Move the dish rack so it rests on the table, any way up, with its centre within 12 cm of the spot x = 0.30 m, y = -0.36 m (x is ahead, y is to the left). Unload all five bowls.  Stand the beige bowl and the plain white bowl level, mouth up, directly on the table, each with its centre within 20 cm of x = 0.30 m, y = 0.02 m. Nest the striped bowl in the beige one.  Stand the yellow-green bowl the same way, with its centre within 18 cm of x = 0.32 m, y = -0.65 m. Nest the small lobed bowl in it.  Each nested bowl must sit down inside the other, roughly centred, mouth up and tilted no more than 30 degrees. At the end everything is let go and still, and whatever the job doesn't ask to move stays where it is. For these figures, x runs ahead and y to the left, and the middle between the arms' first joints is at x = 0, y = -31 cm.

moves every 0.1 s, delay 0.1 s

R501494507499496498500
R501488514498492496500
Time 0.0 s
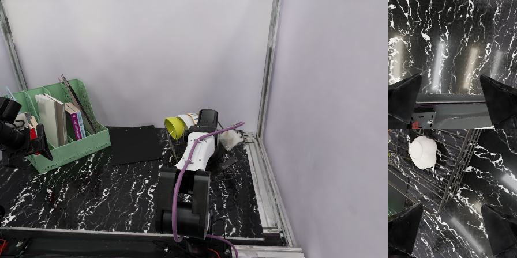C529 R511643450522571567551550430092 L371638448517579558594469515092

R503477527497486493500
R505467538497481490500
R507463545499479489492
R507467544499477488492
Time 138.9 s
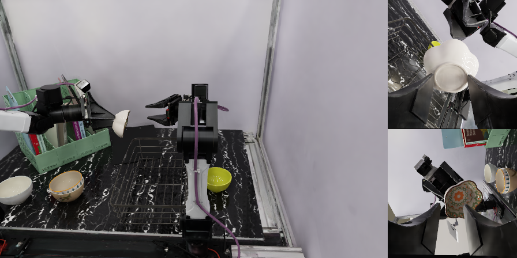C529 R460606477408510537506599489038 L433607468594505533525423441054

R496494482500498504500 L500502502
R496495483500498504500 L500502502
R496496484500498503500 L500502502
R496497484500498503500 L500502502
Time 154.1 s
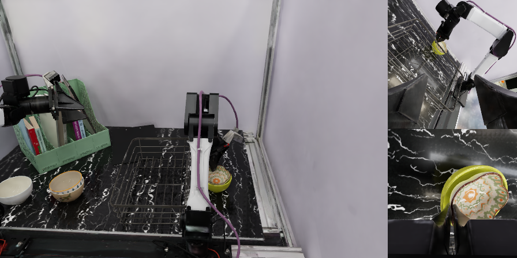C529 R521668473541590483518473405004 L409600468594505534526423442074

hold
hold
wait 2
R499500499500500501514
hold
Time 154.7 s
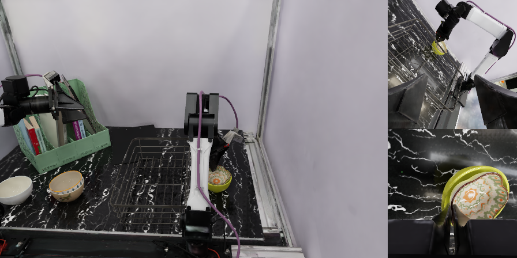C529 R521668473541590483518473405005 L409600468594505534526423442074

hold
R499500500501500501491
R499500500500500501490
R499500500500500501493
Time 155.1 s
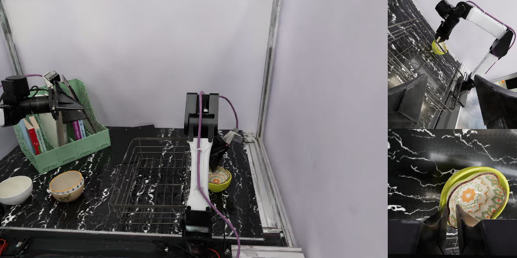C529 R521668473541590483518474405010 L409600468594505534526423442074

R499499498
hold
hold
R499499499500500501506
R499499499500500501506
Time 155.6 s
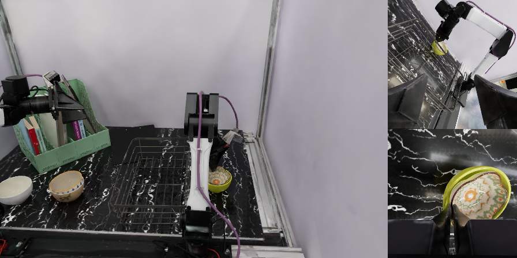C529 R521668473541590483518474405005 L409600468594505534526423442074

hold
hold
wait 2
R499493502500500500505
R498488504500500500505
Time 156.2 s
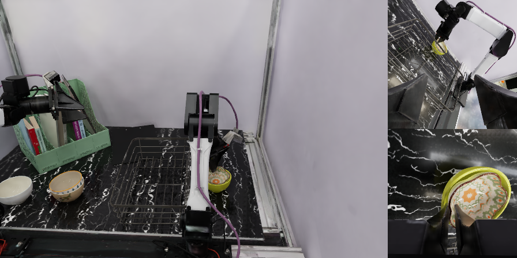C529 R521668473541590483518473405011 L409600468594505534526423442074

R497474510501500500505
R498460516
R498449518508500498510
R499447512510500497510
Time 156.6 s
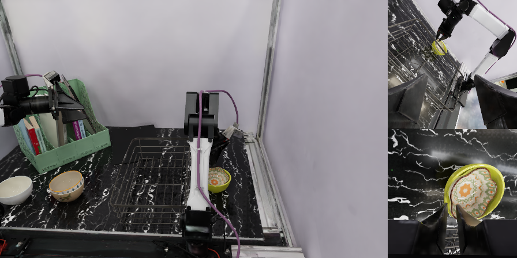C529 R521661475539591485518476405017 L409600468594505534526423442074

R499448502512500496520
R500438502519500495514
R501445505519501495509
R502460507515501496500
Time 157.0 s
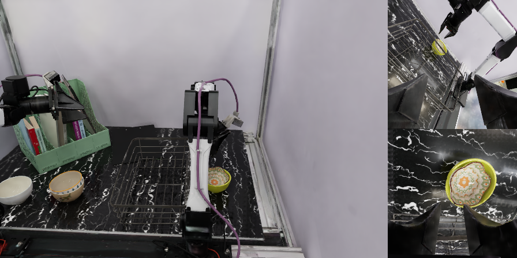C529 R519649476540591493519484403037 L409600468594505534526423442074

R503480507508502496500
R504493508504502496500
R504494509503502496500
R504494509503501496500
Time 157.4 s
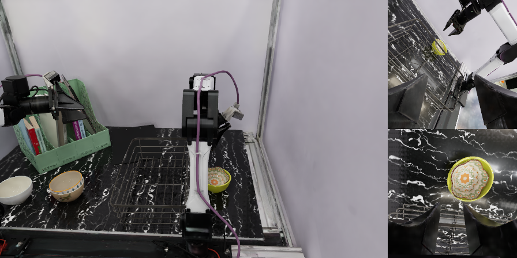C529 R519643475541591499519491402038 L409600468594505534526423442074

R504494509503501496500
R504498506502501496500
R504501503
R503502502
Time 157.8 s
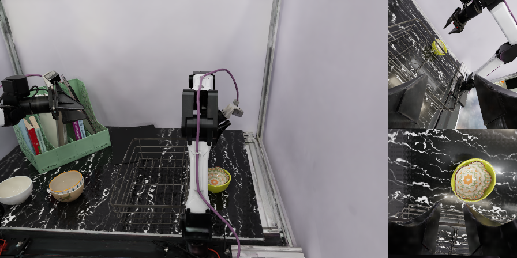C529 R520641477543590501518493402038 L409600468594505534526423442074

R502501501
hold
hold
hold
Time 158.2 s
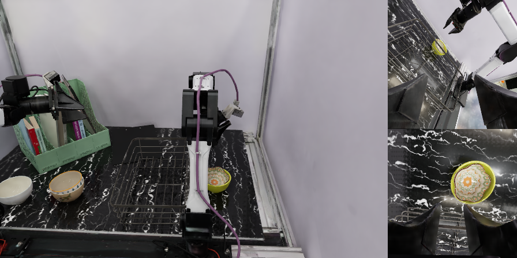C529 R520641477544590501517492402038 L409600468594505534526423442074

hold
hold
hold
hold
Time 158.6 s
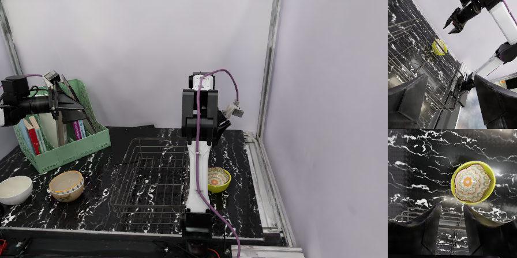C529 R520641477544590501517492402038 L409600468594505534526423442074

hold
hold
hold
hold
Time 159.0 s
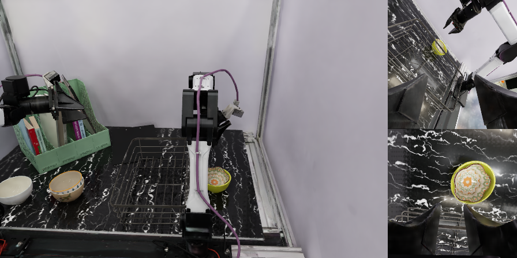C529 R520641477544590501517492402038 L409600468594505534526423442074

hold
hold
hold
hold
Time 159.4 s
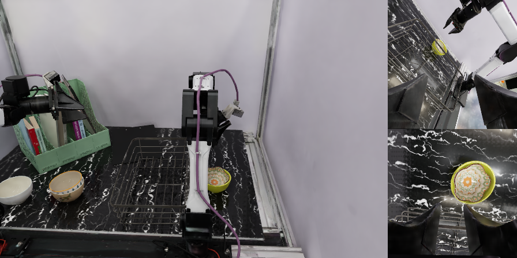C529 R520641477544590501517492402038 L409600468594505534526423442074

done
